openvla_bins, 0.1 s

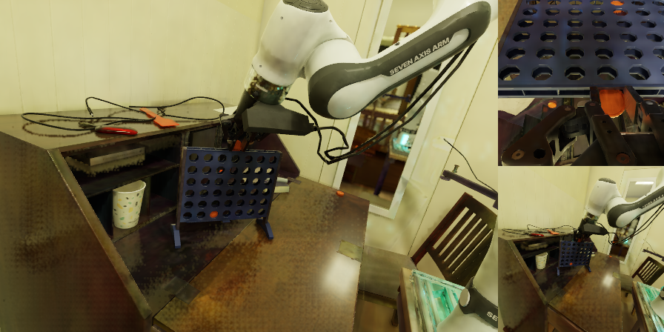R -28 -50 681, -34 59 73, -91 -1 -42, 30. Camera 439, 15 -93 -33

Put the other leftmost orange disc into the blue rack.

128 128 128 130 128 129 0
